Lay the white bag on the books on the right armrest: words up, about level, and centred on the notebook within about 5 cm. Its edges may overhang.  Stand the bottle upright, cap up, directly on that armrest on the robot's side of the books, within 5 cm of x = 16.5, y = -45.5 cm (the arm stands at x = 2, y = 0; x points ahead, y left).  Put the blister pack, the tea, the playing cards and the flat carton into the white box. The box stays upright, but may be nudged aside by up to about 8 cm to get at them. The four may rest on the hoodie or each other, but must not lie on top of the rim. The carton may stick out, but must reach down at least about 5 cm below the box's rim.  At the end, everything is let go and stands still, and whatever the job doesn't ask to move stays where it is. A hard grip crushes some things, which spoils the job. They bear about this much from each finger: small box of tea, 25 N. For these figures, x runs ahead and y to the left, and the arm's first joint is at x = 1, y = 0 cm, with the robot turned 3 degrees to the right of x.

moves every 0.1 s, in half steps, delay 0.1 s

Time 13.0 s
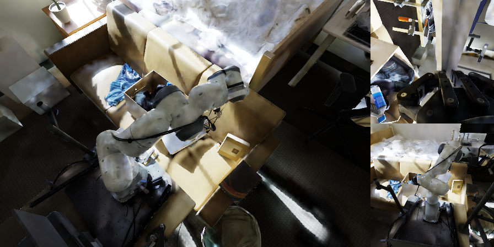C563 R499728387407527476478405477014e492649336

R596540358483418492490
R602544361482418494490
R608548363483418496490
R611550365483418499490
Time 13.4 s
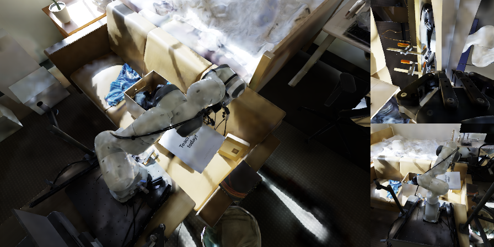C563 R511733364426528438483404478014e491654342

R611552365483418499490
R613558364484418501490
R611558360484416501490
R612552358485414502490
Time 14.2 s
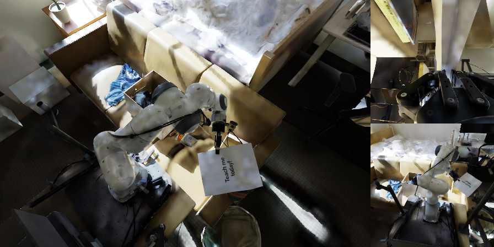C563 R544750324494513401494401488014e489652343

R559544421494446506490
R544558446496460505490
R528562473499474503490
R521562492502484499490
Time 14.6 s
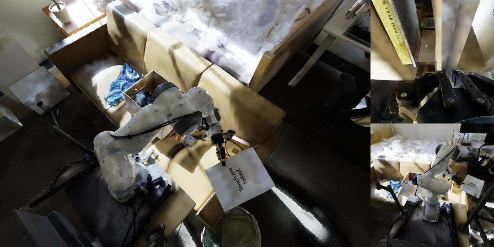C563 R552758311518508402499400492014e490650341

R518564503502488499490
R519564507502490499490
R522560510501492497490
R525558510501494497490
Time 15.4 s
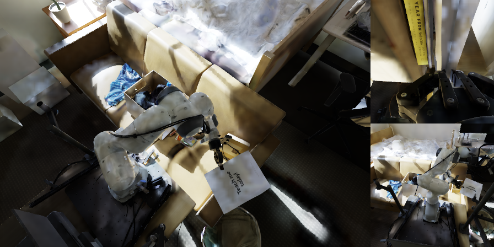C563 R551769310520508402501400492014e492657342

R523512511501492497490
R520510509501494497490
R512510504
R506506501
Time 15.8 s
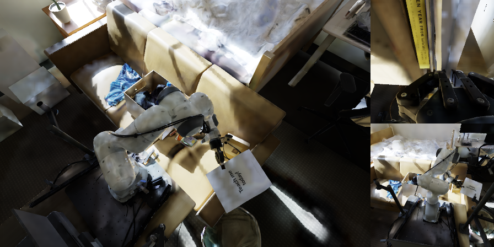C563 R554770311523508403500400491014e492658343

R502504499
hold
hold
hold
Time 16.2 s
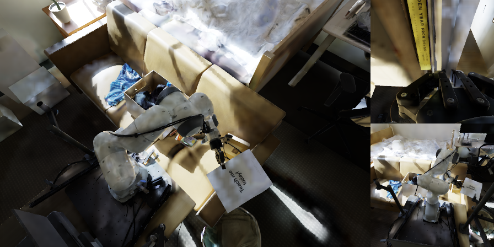C563 R554770311523508403499400492014e492659343

R500500500500500500532
R500500500500500500532
R500500500500500500531
R498500501500500500522
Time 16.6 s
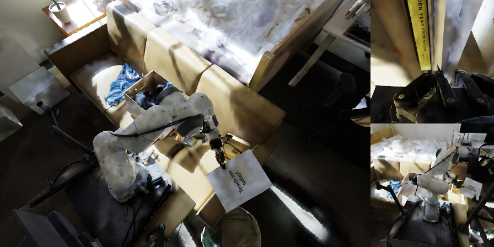C563 R554771311524508403499400491033e492659343

R498500501500500500512
R498500501
R498500501
R498500501
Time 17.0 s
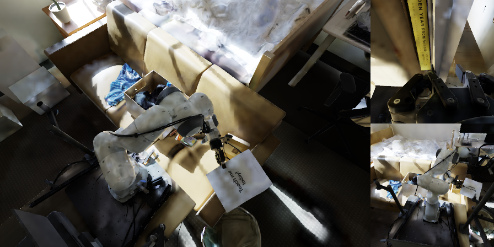C563 R554771311524508403499400491045e492659344

R498500501
hold
R499500498
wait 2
R487498517
R476494534
R457474560
R439452576
R429396572
R429348560
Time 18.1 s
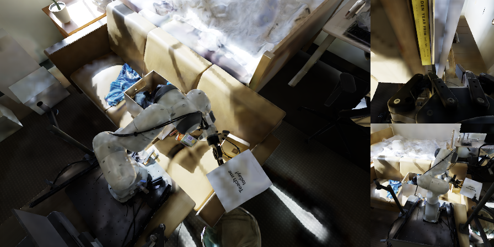C563 R549768321525508404499400492045e488656346

R427314550502508499500
R423298543506510499500
R413320561515520493500
R402346582521528485500
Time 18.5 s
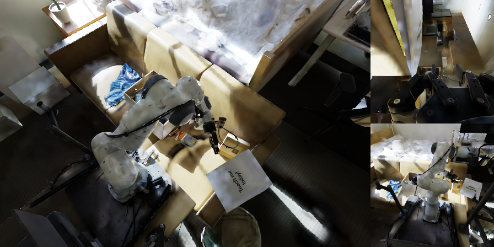C563 R541744331521509403494401490045e480643347

R399404603527540476507
R403456617534550467507
R412496628535556462509
R421518631537562461500
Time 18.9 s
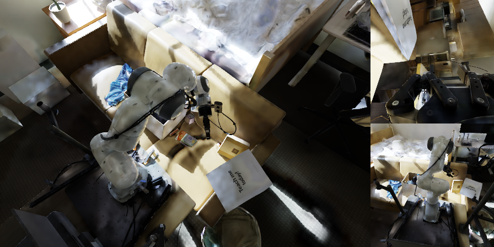C563 R528733346507522403479405477052e473634347

R426526635536564459507
R427528640536564459500
R426528642536564459508
R426528647537564461500
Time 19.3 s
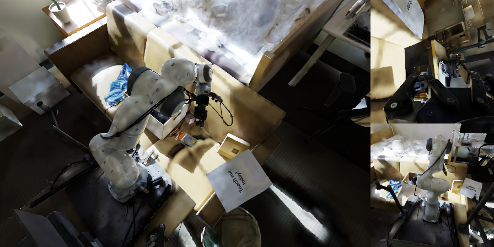C563 R517736365486542410451418470060e472636350

R427528649538562460506
R429528648538562460500
R428526646537562458506
R427520644539562457500
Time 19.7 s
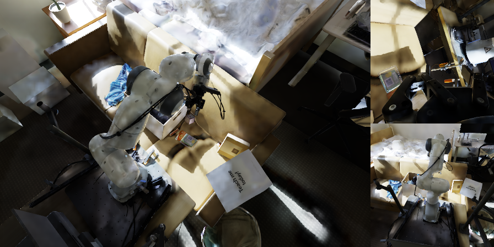C563 R507742387473563427427437474067e470636352

R425514641539562457507
R420510637539560457500
R418508629537560458507
R414508624537560458500
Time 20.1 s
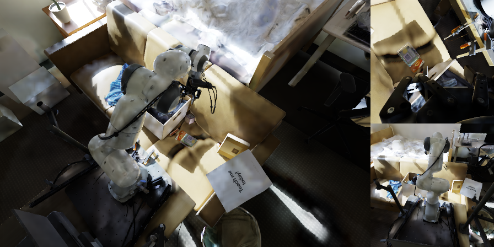C563 R496747413471584454408463490075e466632352

R414510619537560458506
R415510617537560458500
R417512613537560458510
R419512612538560460507
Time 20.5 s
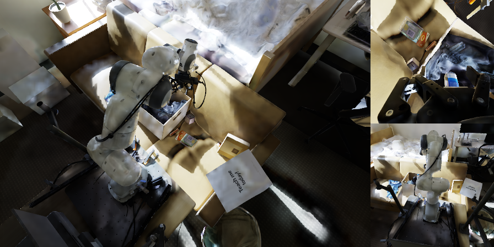C563 R486751435483596480402485513083e458628352

R419526616534554464505
R423542618529548468500
R431564613519534477500
R439586611509522485500
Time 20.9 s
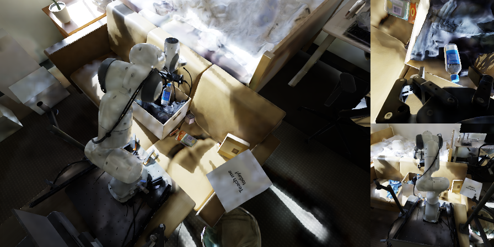C563 R473756454497600500407497535088e450628357

R455590598505512492500
R472588595502506496500
R486570577
R494552563
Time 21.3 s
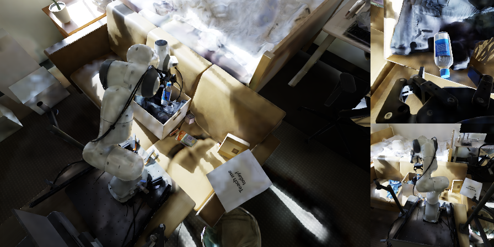C563 R464768466499600501408498539088e447637366

R501530544
R505514527
R507504515
R506500506
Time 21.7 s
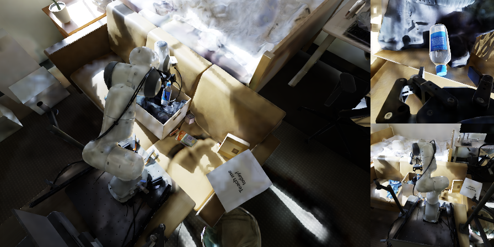C563 R464772471499600503408498539088e447643370

R504500502
hold
hold
hold
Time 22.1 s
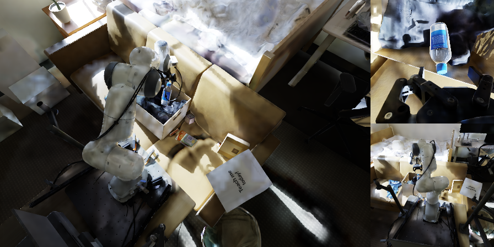C563 R464771472499600503408498540088e447643371

hold
hold
hold
hold
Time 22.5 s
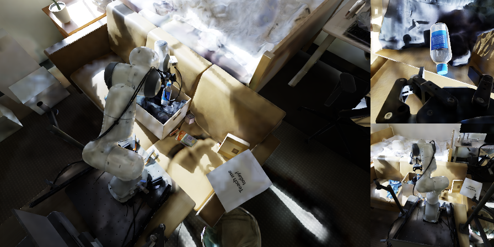C563 R464772472500600502408499540088e447644371

hold
R497524495
R495548489497500499500
R494578487
R494600490
R496606500
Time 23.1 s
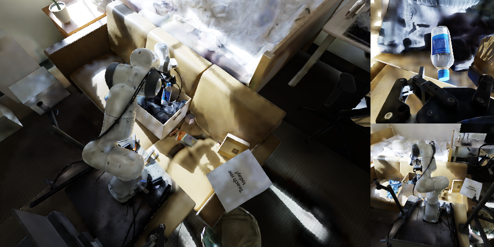C563 R464778469500600499408500540088e447647372

R499604506
R502596511
R504590514
R502576515
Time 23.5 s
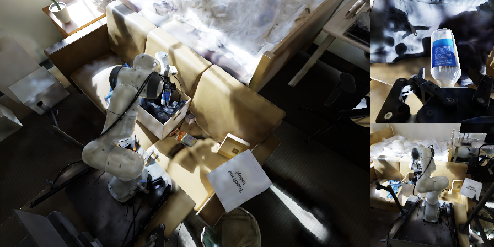C563 R463795467500600498408501540088e447656377

R503564517
R502540515
R502520515
R502506515504500500460
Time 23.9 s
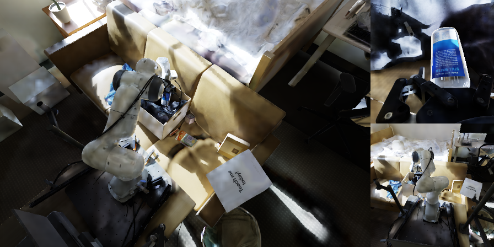C563 R463803468500600498408501540088e447663379

R501500513504500500460
R501498509503500501460
R499500506503500501460
R499502503503500501460
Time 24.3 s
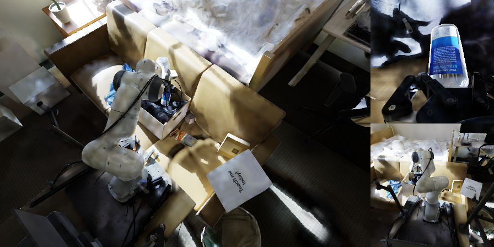C563 R464802469500600499408501540066e447664379

R499502503503500501460
R501502502501500502460
R500502500
hold
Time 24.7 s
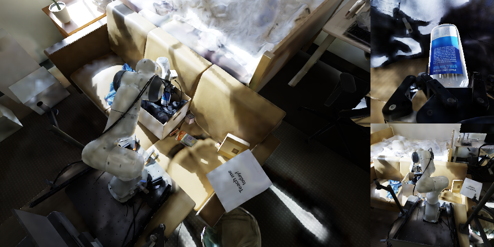C563 R464803469500600499408501540066e447664379

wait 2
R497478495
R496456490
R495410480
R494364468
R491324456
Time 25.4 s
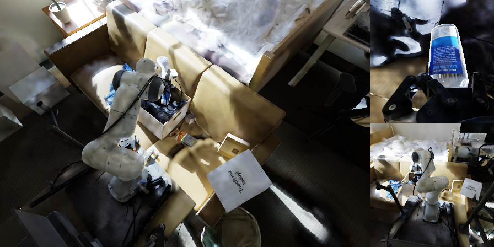C563 R464799470500600501409500541066e447661378

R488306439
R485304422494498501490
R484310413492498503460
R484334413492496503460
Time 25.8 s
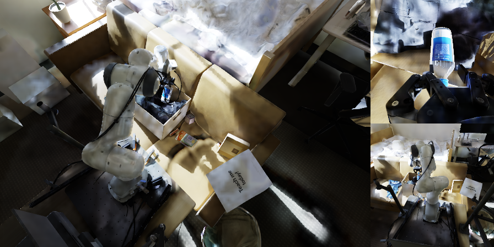C563 R464772469501600504409499542046e444642370

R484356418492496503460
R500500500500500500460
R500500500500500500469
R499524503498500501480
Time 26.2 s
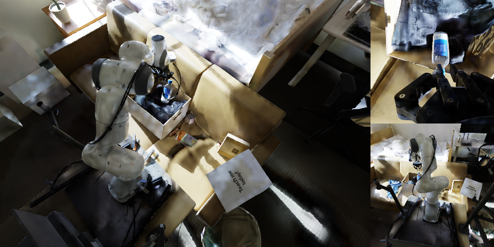C563 R464758466501600505409499542016e442632363

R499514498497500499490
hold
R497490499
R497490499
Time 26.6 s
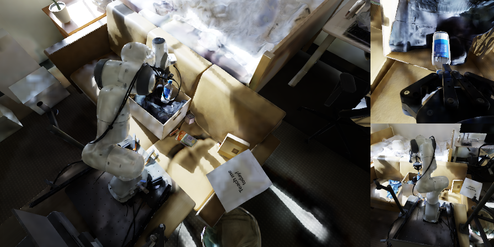C563 R464761467501600505409499542000e443634365

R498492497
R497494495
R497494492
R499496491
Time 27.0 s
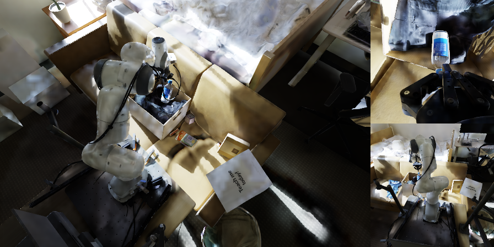C563 R464761467501600505409499542000e443634365

R500494493
R501494494
R500494496
R500496496
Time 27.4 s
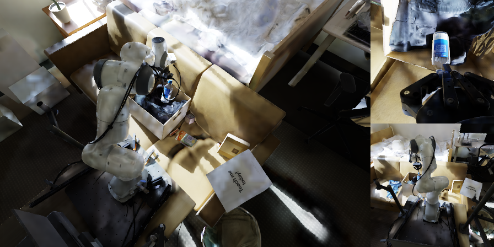C563 R464761467501600504409500542000e442634365

hold
hold
hold
hold
R503510508498502501531
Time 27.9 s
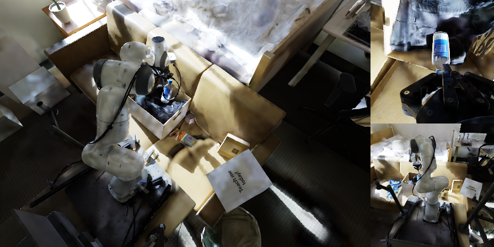C563 R464760467501600504409500542000e442633365

R505520520497506502531
R509530537497510502540
R513540555497512502540
R513544558497510502540
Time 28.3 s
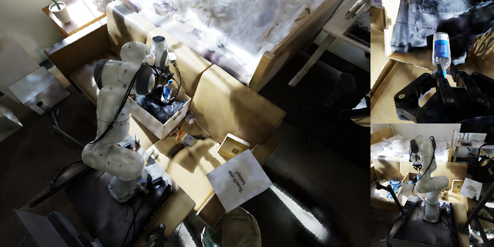C563 R464761467501600502410500544027e443635366

R510544555497508502540
R507536545499506503540
R505526535499504503537
R501518525499504503527
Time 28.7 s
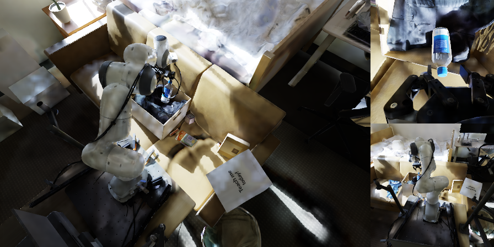C563 R466765472501600500412501547070e443641370

R501512521501502502518
R499512517501502502509
R500512514
R500512512
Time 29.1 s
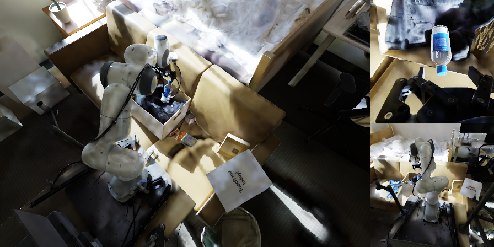C563 R466765473501600500412501548088e443643371

R501510509
R501506506
hold
hold
